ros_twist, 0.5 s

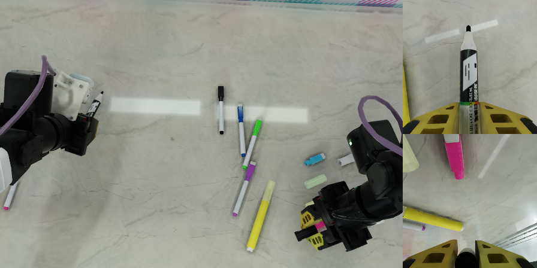R 234 -183 72, -23 43 -87, -92 -38 5, 14. L 419 236 63, 50 -18 -85, -29 -96 3, 15. Camera 149 3 755, 35 1 -94, 4 -100 0

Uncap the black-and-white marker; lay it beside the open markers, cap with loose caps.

right_twist: {linear: {x: -0.033, y: -0.040, z: -0.063}, angular: {x: -0.04, y: -0.01, z: 0.03}}
right_gripper: {position: 0.000}
left_twist: {linear: {x: 0.019, y: 0.013, z: -0.054}, angular: {x: -0.01, y: -0.03, z: 0.11}}
left_gripper: {position: 0.000}
